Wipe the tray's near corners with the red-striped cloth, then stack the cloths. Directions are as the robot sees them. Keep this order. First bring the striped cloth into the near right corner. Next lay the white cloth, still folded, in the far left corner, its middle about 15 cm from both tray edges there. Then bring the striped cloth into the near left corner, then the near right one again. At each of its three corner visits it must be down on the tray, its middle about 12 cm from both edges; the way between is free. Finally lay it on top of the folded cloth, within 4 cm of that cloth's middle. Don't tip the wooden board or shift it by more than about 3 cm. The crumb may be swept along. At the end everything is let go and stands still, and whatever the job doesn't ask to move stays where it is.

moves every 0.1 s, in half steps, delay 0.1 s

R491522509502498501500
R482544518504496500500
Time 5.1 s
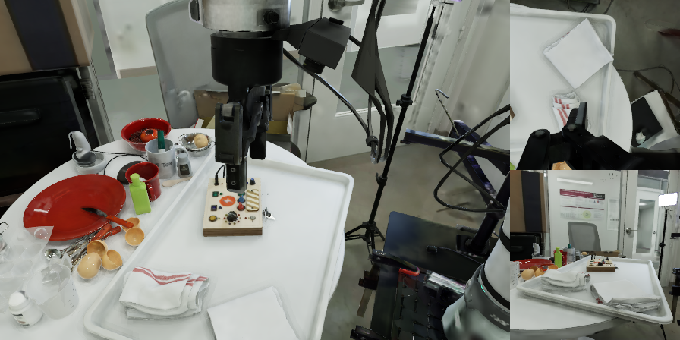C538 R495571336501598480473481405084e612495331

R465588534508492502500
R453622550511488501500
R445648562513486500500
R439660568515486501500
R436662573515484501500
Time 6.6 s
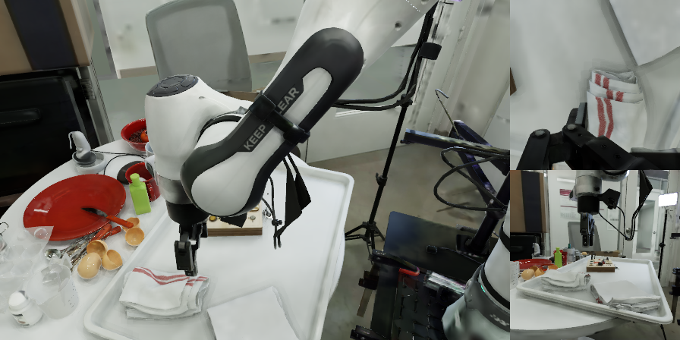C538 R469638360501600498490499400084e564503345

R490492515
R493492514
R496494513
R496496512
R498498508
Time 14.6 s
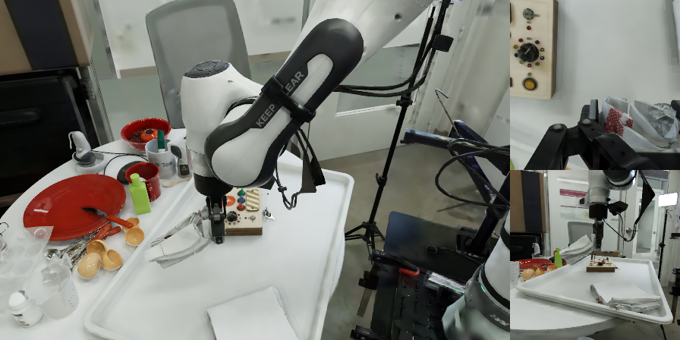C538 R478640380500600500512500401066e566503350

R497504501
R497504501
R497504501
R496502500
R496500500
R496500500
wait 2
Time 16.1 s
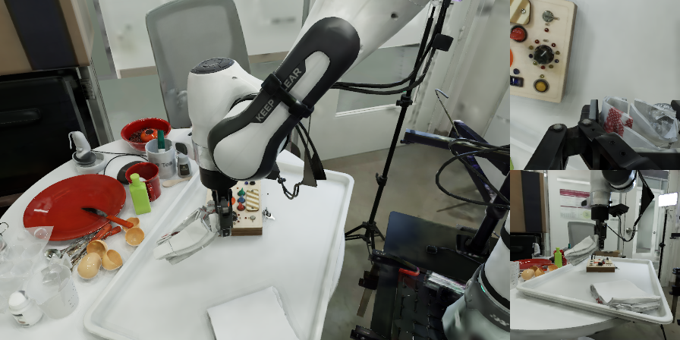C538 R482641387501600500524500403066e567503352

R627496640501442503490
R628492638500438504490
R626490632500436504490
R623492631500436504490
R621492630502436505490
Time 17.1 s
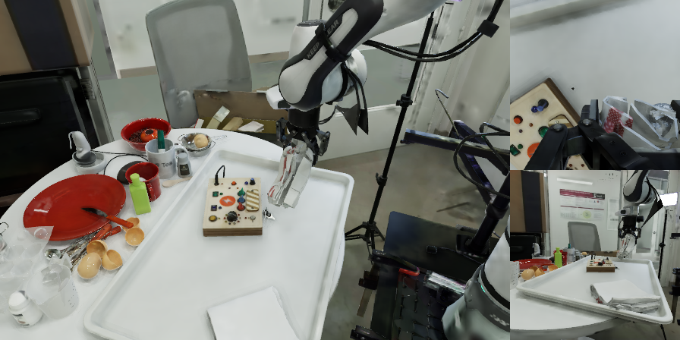C538 R528641443501600501586500450066e578504366

R553586582497468501490
R523614552497484501490
R504632536499492502490
R495624524
R491610518
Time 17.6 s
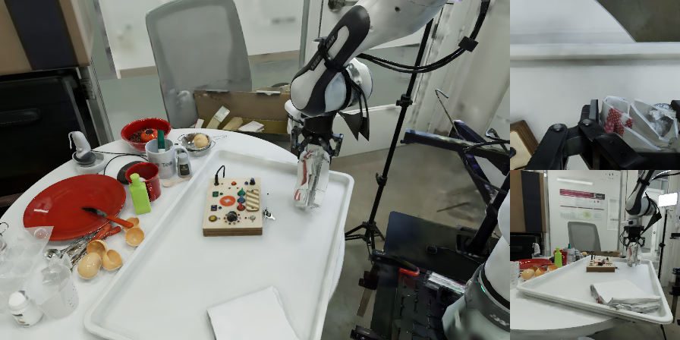C538 R538657456501600499594498466066e575512379

R490586515
R489568513
R490540511
R492520507
R493506505502500505518
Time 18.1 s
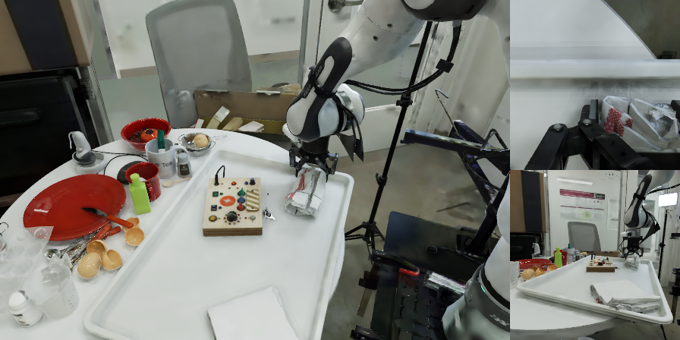C538 R538672457502600499594498467065e570521388

R492500503502500505518
R493500501502500505518
R493502501502500505513
R497502501501500503505
hold
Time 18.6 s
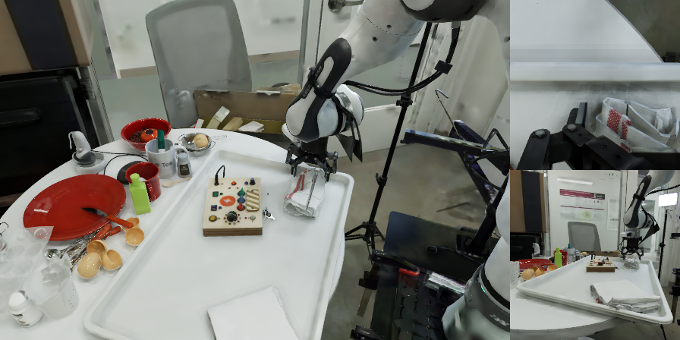C538 R537672458501600500594499467084e571521389

R502502496
hold
hold
hold
hold
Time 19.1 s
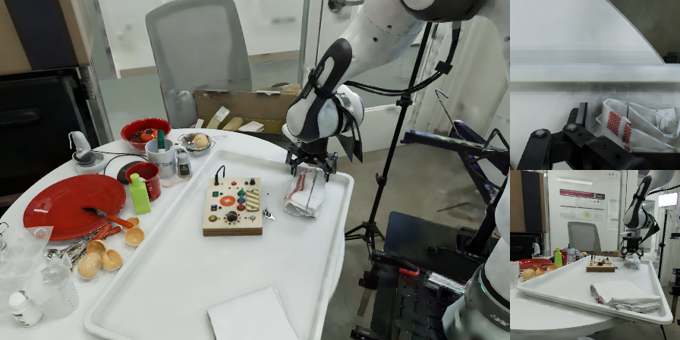C538 R537672458500600500594500467083e571522389

hold
hold
hold
hold
hold
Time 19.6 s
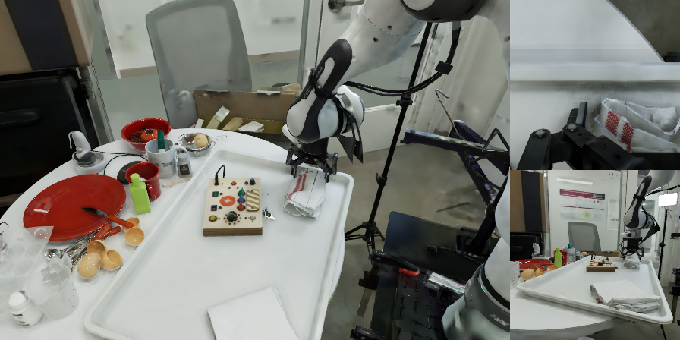C538 R537673458500600500594500467083e571522389

hold
hold
hold
hold
hold
hold
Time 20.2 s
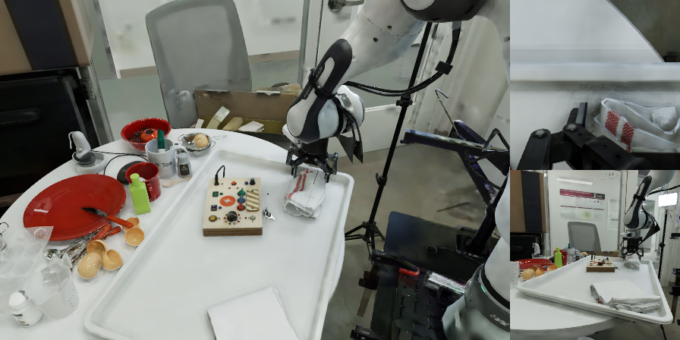C538 R537673458500600500594500467083e571522389

hold
hold
hold
hold
hold
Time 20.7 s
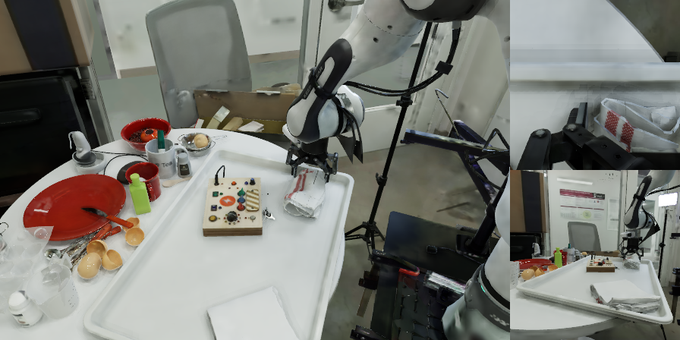C538 R537673458500600500594500467083e571522389

hold
hold
hold
hold
hold
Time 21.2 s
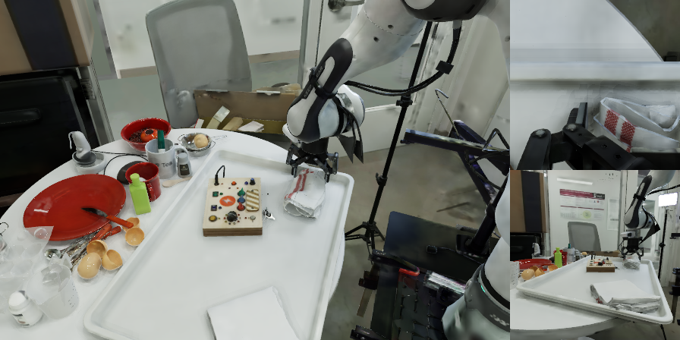C538 R537672458500600500594500467083e571521388

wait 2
R500474500
R500448500
R501406498
R503372495
R496360464498508499463
R488364434498514499463
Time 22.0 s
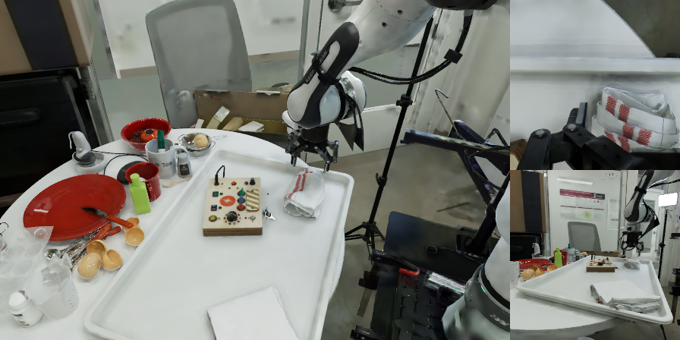C538 R536660459499600501594501467083e574515383

R472406381496524498464
R461448342496532498474
R454482318497536496482
R453498311499538497491
R451500317503540499500
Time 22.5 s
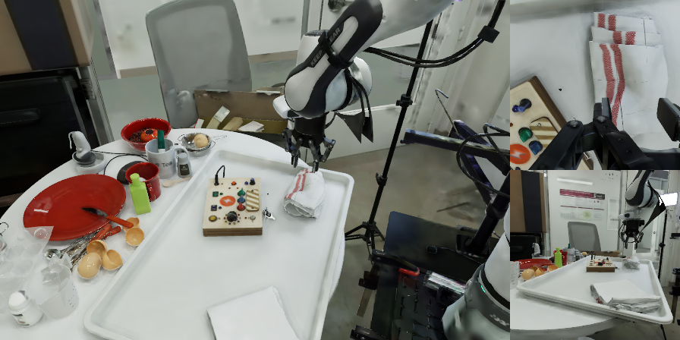C538 R528646437500600499588500453046e578503366

R451498321502540501500
R449494325504540502500
R449492329504540502500
R447492333504542502500
R445492334504542502500
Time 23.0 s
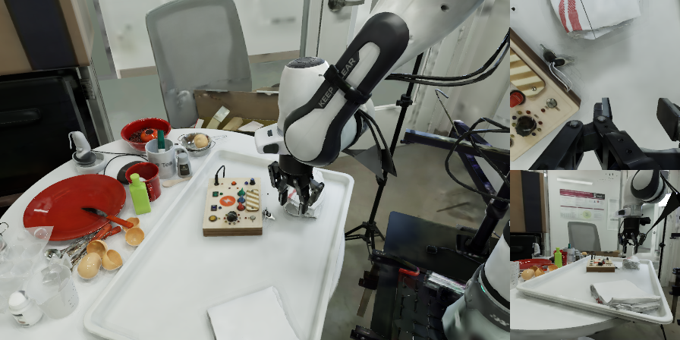C538 R518648401501600499575499434046e580499353

R444494335504542502500
R442494335504540502500
R440496334504540502500
R437496335504542502500
R437496343502540501500
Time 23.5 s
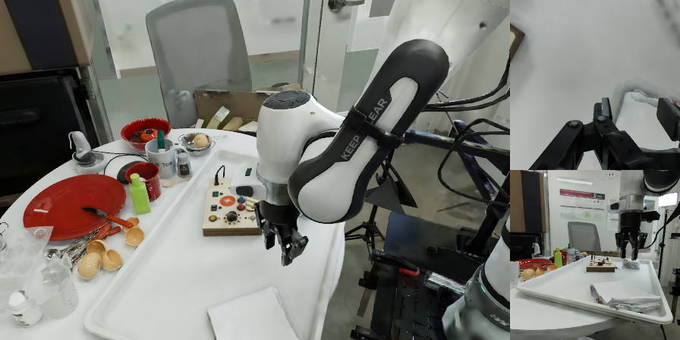C538 R507648367501600499557499418046e580497344

R439498353501538503500
R446498388501530503500
R452500418501524503500
R460502455499518502500
R468504479500512500500
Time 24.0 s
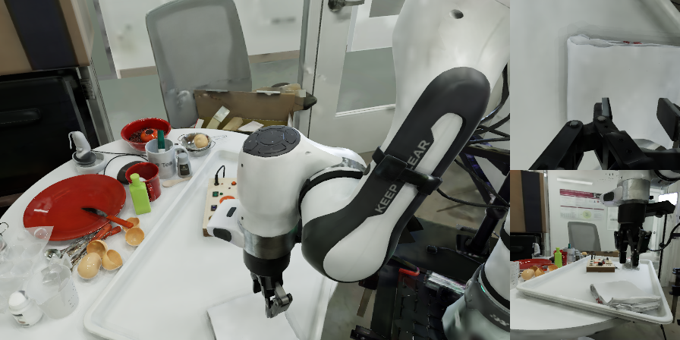C538 R501647342500600501541501409046e579497338

R472506493498508499500
R475506496
R477506497
R477504497
R480504499
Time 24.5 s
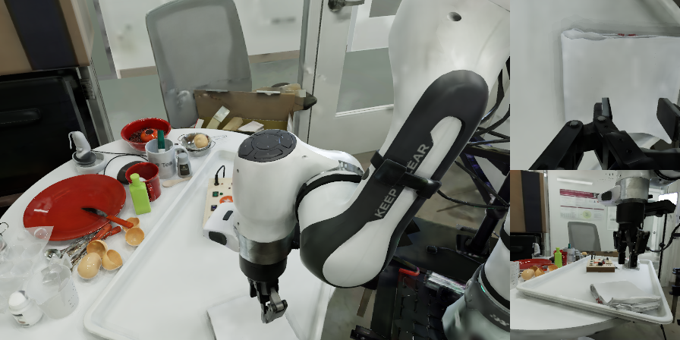C538 R499647341500600500538500408046e578497338

R487504498
R496502500
hold
R503498504
R504496504
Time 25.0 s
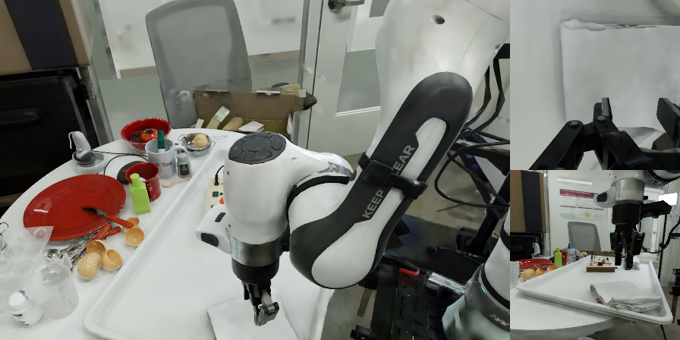C538 R497648340500600500537500407046e575498339

R504496502
R504498502
R502496501
R502496501
R502496501
R502496501
R502522501
R502548501
R502580501500502500500
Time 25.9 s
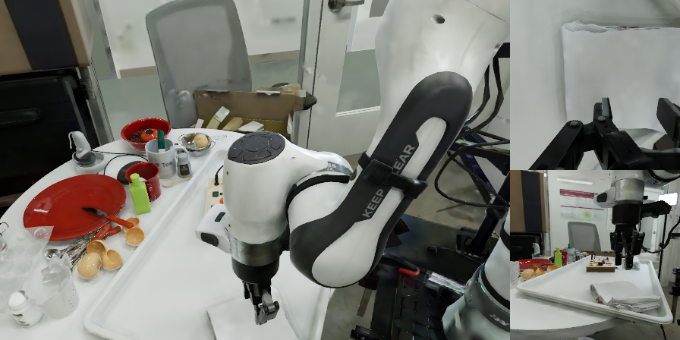C538 R497649341501600500537500407046e574498340

R498606499
R497602496
R493588492
R487570491
R484558492
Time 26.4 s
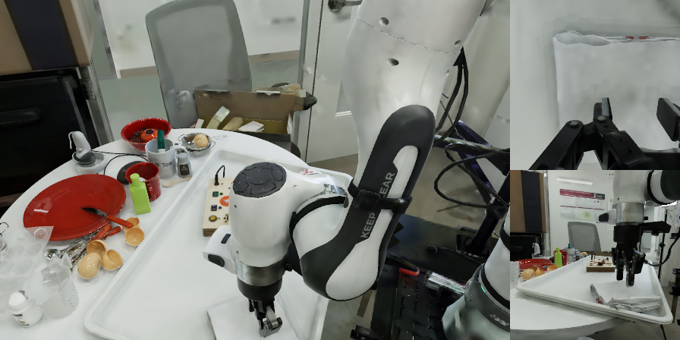C538 R499662341502600501537500407046e563504345

R486550493
R489550495
R489538495
R491530496
R470522512498488504500
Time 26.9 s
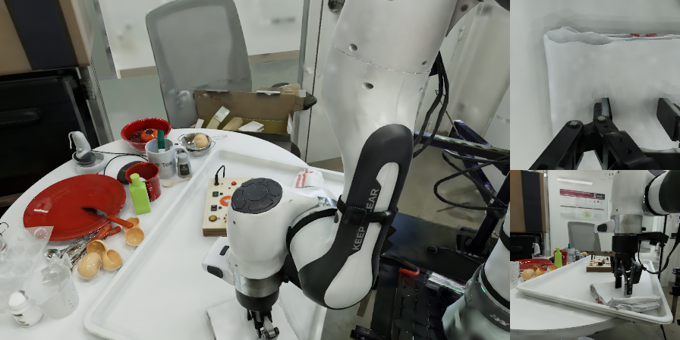C538 R498668341502600500537500407046e556508346

R447522525498474504500
R422522544499456502500
R408524559497446501500
R401524564498440499500
R398526565498438499500
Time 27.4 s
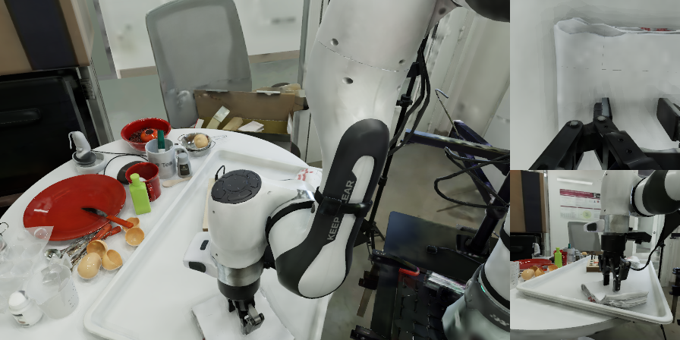C538 R488667347500600501554501416046e554510350

R398526561496436498500
R398528556496434498500
R396528555496434498500
R396528555496434498500
R405530547496442498500
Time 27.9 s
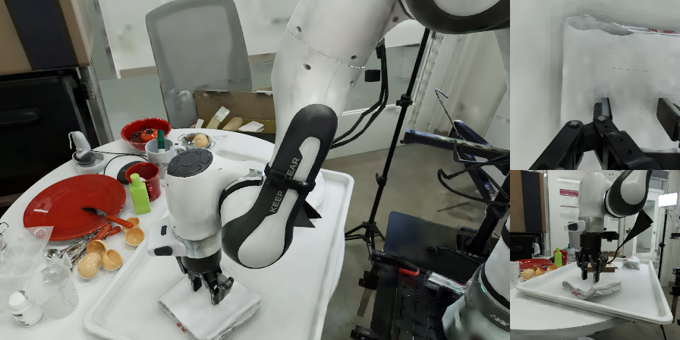C538 R470667361500600502582502443046e549517360

R416530538495448497500
R443530521494464499500
R464530504496478500500
R483530494496488500500
R493526487496492498500
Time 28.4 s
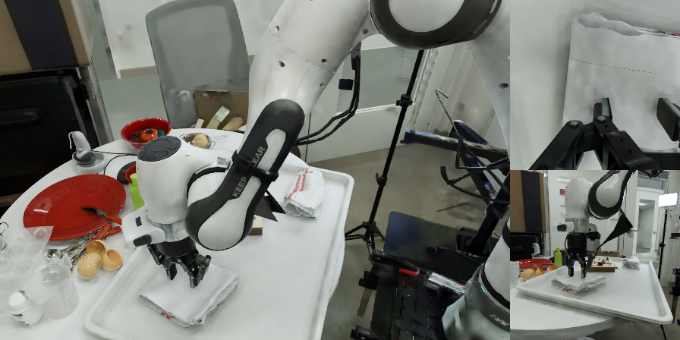C538 R458668369499600502593501463046e545524366

R497524487496492498500
R497524487496494498500
R499522488496494498500
R501522489
R503518490
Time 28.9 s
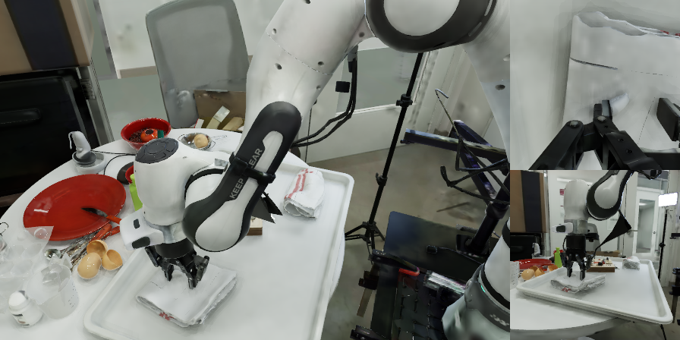C538 R457669368500600501594501466046e544525367

R503516490
R504514491
R504514491
R504514491
R504514491
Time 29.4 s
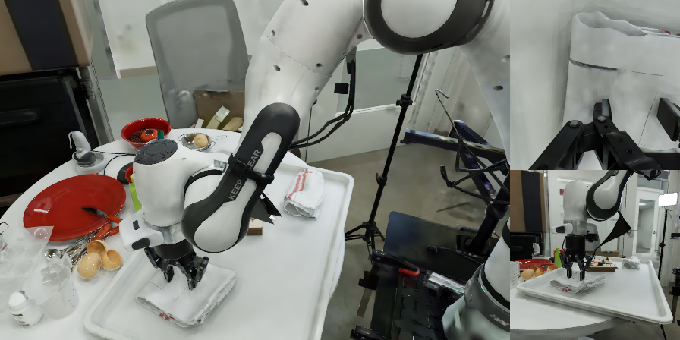C538 R457669368500600501594501467046e544526367

R504514491
R504514491
R504514491
R504514491
R504514491
R504514491
R504514491
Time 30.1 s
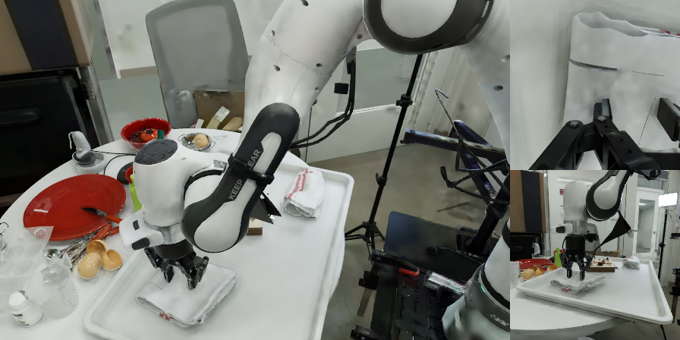C538 R457669368500600501594501467046e544526367

R504514491
R504514491
R504514491
R504514491
R504514491
R509486496
R512458499
R523412512
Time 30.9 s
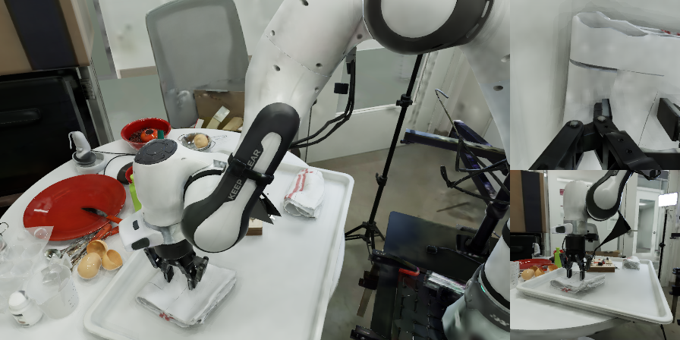C538 R457669368500600501595500467046e545525367

R536368527
R564348561500504500538
R596346586502504501538
R629384609502504501536
R649420622503504499528
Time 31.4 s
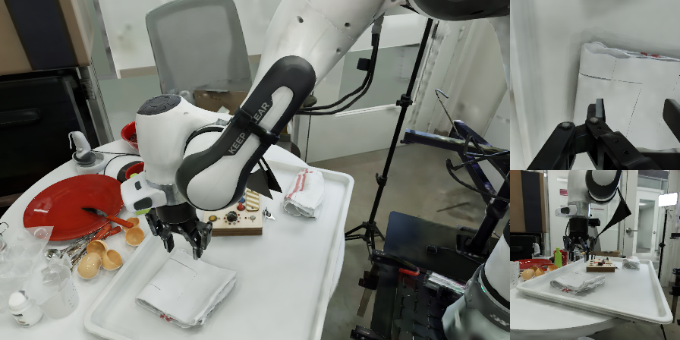C538 R461651377500600499595500468060e555516367

R658452626501506498519
R657466625500506500511
R650470624
R644470628503504504500
R640470628504506506500
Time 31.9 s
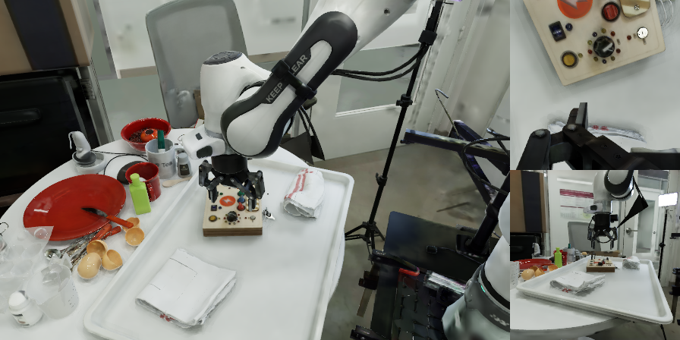C538 R487644404502600499594497467084e570507367

R637470629504506506500
R635468628504506506500
R633468627504506506500
R631470626504506504500
R629470627503504504500
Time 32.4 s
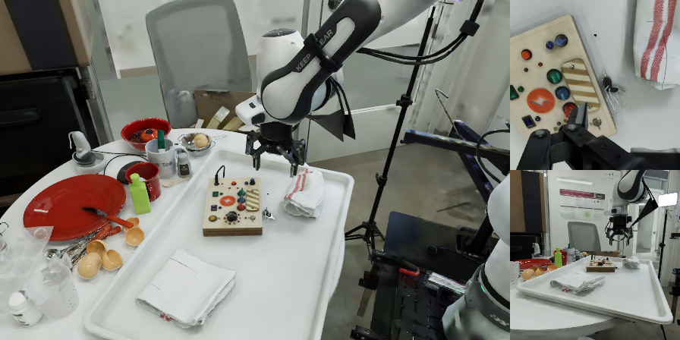C538 R512642431502600499594498465084e580505370

R620470623503504504500
R610468620500504504500
R584472596500506504500
R560478572500504504500
R529486541498504504500
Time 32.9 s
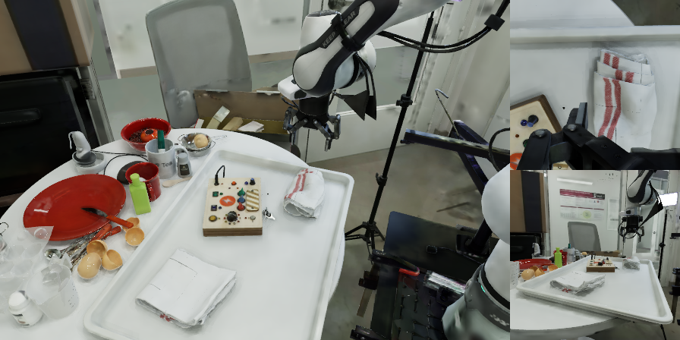C538 R535639454502600501594499465084e586505373

R507488517498504504500
R498488504498504504500
R497488501498504504500
R498486499500504504500
R498486499500504504500
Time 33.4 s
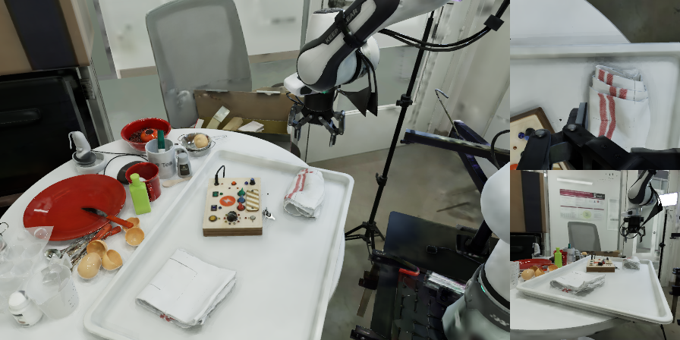C538 R537640458502600500593498465084e586506375

R500486500
R503488499
R504488497
R504492497
R503496495
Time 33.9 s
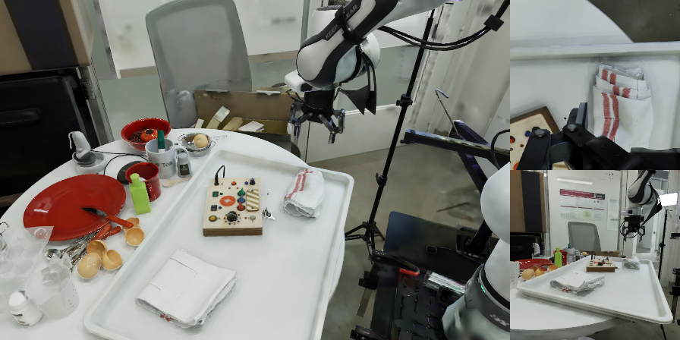C538 R537639458500600500593500463084e587506375

R504498493
R504502493
R504502493
R502502496
hold
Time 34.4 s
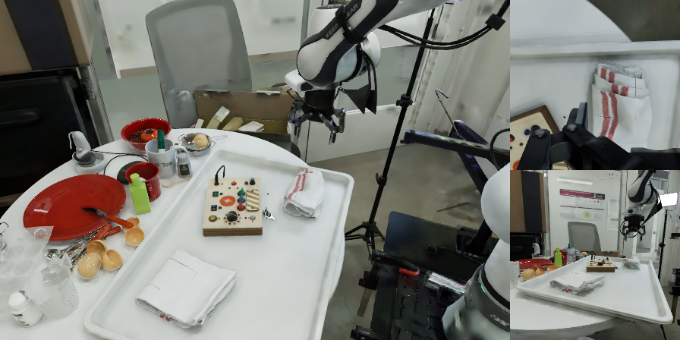C538 R537638458500600500593500463084e586505374

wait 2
R500530504
R500558509
R500604518
R498642526
R496654525
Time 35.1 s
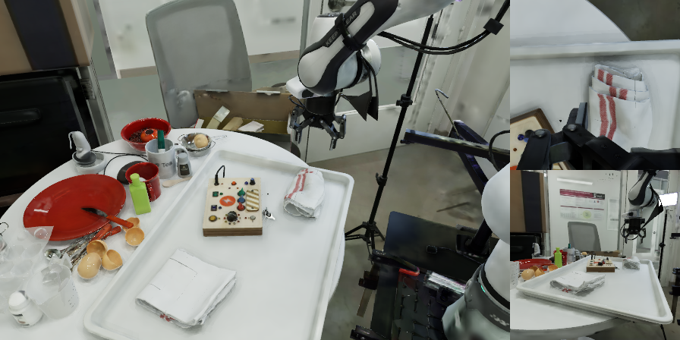C538 R538644457500600500593500463084e586507377

R491650522
R483622512
R475598501
R470576492
R470564487
